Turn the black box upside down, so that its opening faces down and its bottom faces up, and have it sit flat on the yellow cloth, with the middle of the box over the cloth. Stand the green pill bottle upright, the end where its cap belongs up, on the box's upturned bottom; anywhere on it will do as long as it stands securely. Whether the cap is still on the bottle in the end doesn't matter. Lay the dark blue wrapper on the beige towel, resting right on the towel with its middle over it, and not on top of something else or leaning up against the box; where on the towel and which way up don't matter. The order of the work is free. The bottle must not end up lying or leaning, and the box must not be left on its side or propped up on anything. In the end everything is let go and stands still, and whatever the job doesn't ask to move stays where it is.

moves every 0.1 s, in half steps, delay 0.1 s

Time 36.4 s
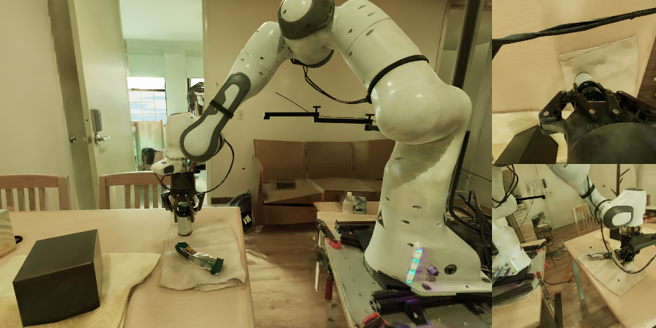C513 R448592429500600500600500502050e538453412

R504498499500500500460
R504498499
R504498499
R504498499
R504498499
R504498499
R504498499
R504498499
R504498499
R504498499
R504498499
R504498499
R504498499
R504498499
R504498499
R504498499
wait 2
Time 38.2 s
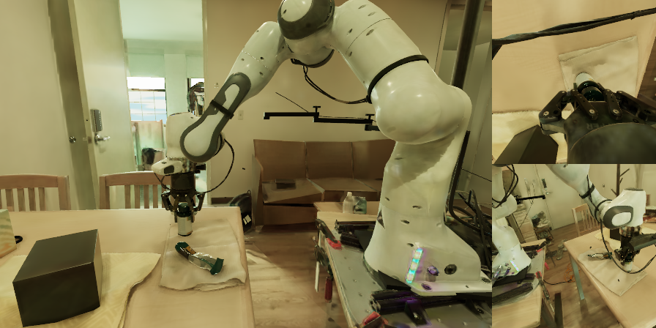C513 R448592429500600500600500502050e538453412

hold
hold
hold
R498486501
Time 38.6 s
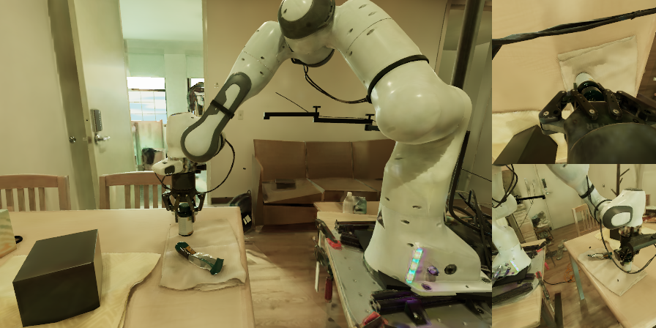C513 R449592429500600500600500502050e538453412

R498472501
R495438497
R494406492
R490370477
R487346463
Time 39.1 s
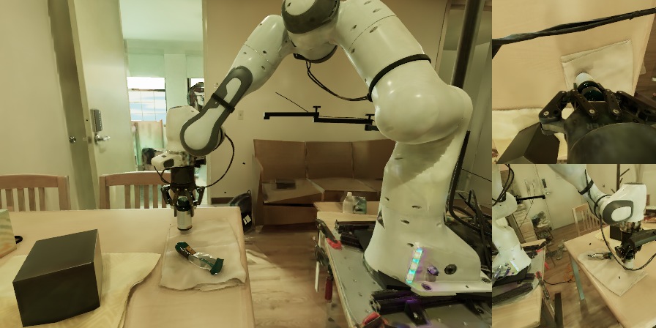C513 R447585430498600501600502501050e541449410

R477342440
R467350423497496495490
R452378398497496495490
R436402384495496497490
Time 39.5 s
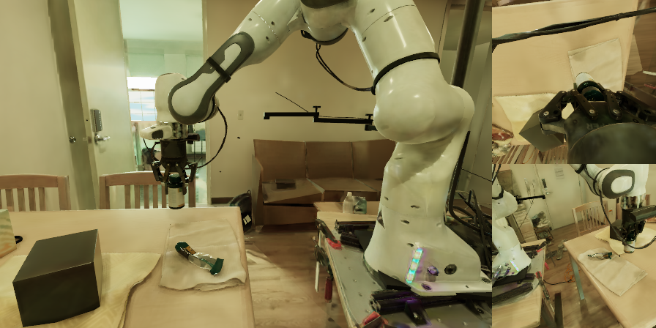C513 R444566425498600502600502500050e546440403

R419432367495498497490
R407454360492500498490
R400474354492502498490
R392488353492502498490
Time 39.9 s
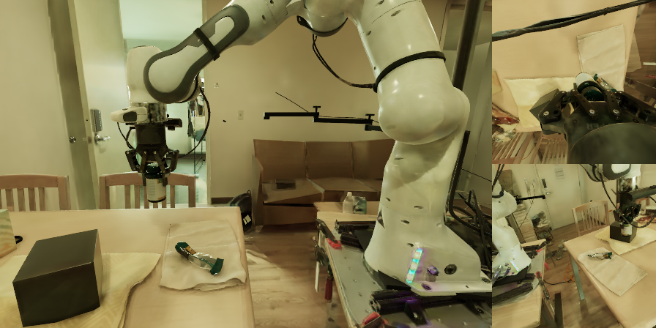C513 R434553404499600504600501503050e543438395

R387500354493502496490
R384508360493500496490
R382518366495502497490
R383526370495502497490
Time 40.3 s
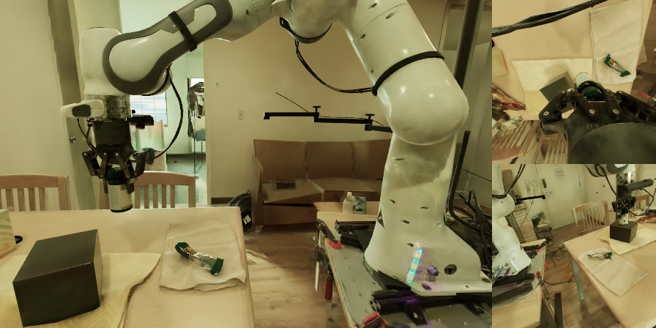C513 R421550381498600502600502503050e534443390

R393538389
R405546405
R426550437
R442548462
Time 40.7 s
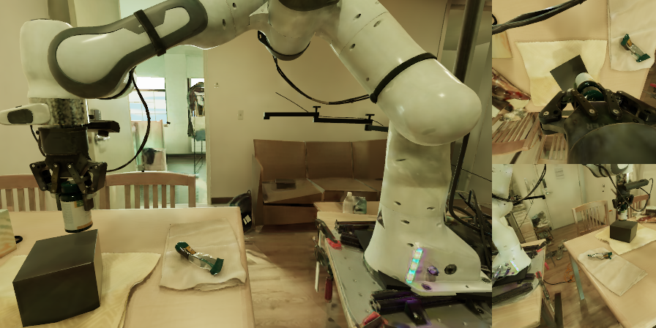C513 R409554363498600501600502503050e524453385

R460538487
R471528499
R480518505
R484510504
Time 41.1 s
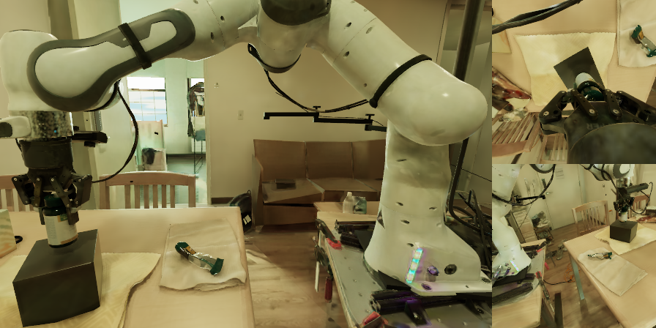C513 R405559359498600500600502503050e519459383

R487508501
R490506499
R490508499
R490508499
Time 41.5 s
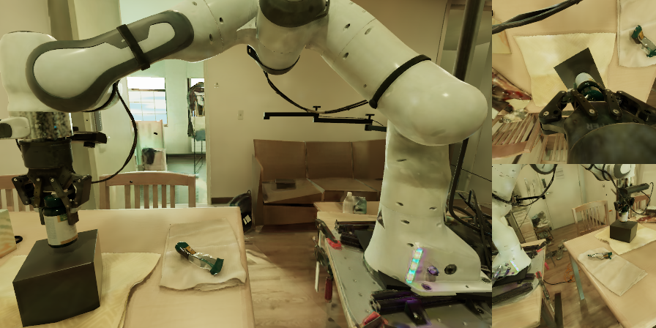C513 R404559360499600500600501502050e518460383

R489504501
R491500504
R495496505
R497496503
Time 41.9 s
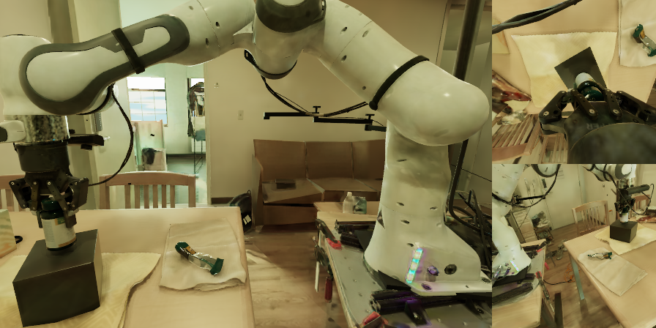C513 R403560359500600500600500502050e517462382

hold
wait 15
R502504501
R502510501
R502512501
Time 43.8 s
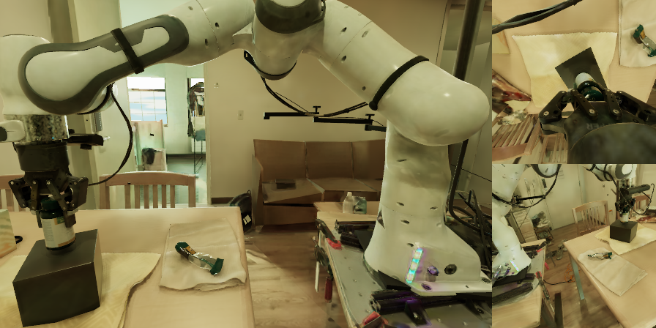C513 R403560360500600500600500502050e517463382

R499514502
R496510501
R494506500
R492504498
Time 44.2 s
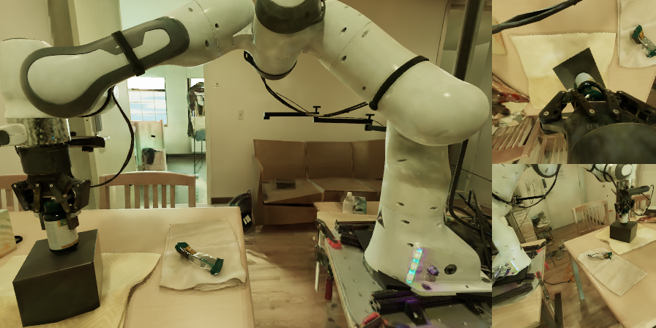C513 R404562360501600500600499502050e517463382

R492504498
R492504498499500504526
R492504498499500504526
R492504498499500502526
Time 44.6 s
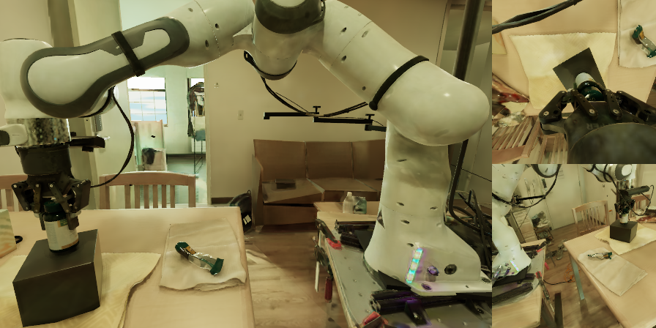C513 R404562360501600500600499502053e517463382

R494504498499500502520
R496504499499500502511
R496504499
hold
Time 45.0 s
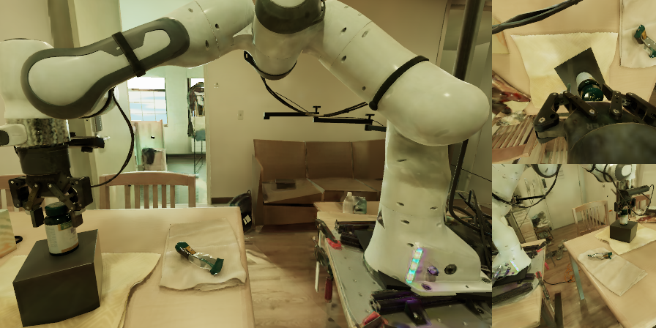C513 R403562360500600500600500502076e516463382

hold
hold
hold
hold
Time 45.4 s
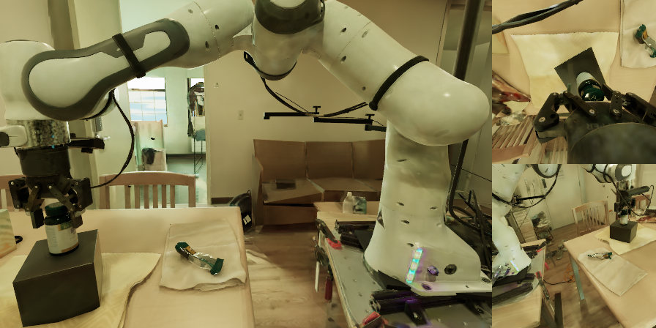C513 R403562360500600500600500503076e516463382

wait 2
R500484500
R500470500
R500434500
R502400501
R519376499
R538368498
R549392494498500493500
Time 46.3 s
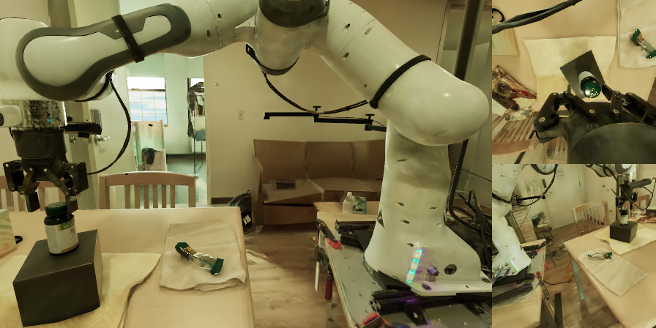C513 R401551361497600502600503502076e518459382

R557422496496500493500
R551458495496498493500
R543480495496498493500
R535492493496498493500
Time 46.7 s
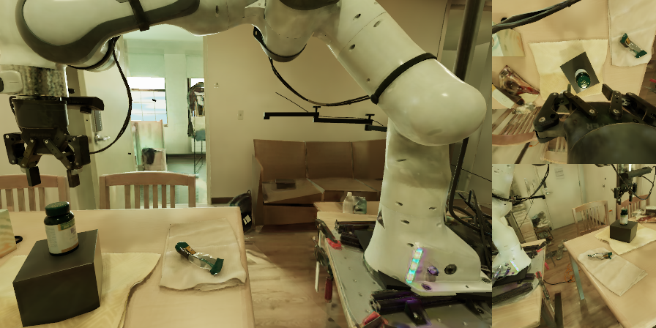C513 R404540361497600502600503501076e522453381

R529492491496498493500
R525490490495498495500
R523488490495498495500
R520486493
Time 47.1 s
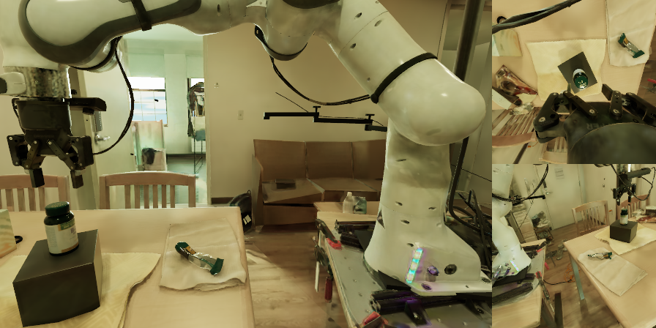C513 R406541361498600501600502501076e523452382

R516488496
R509492498
R504498499
hold
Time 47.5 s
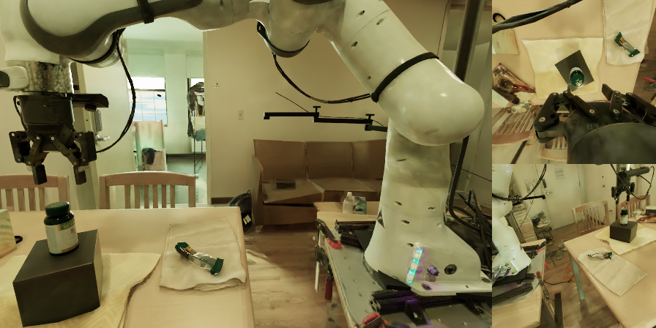C513 R408539360500600500600500502076e525451382

R498504499
R498504501
R496502501
R496502501
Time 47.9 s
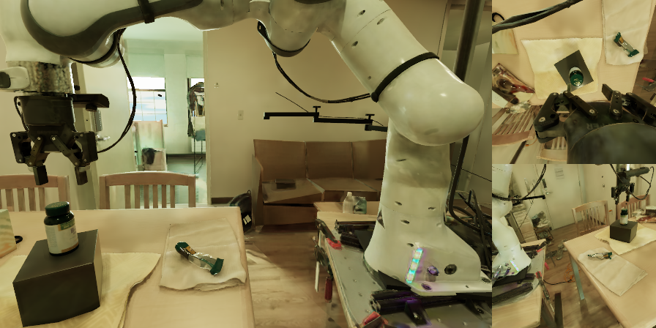C513 R409539360501600500600499502076e525450382

R496502499
R496502499
R496502499
R496502499
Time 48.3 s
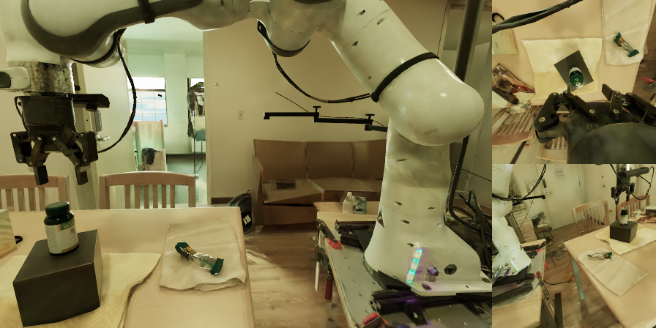C513 R409539360501600500600499502076e525450382

R496502499
R496502499
R496502499
R496502499
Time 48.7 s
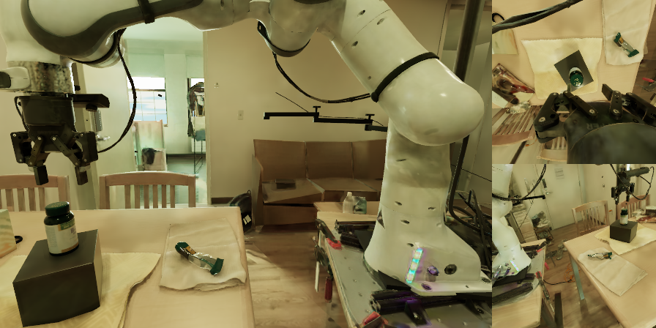C513 R409539360501600500600499502076e525450382

R496502499
R496502499
R496502499
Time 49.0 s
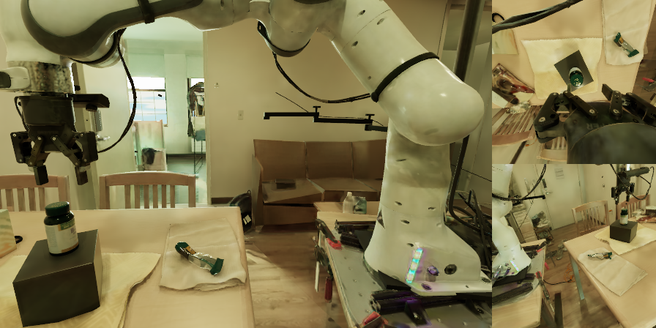C513 R409539360501600500600499502076e525450382

R496502499
R496500499
R496500499
done
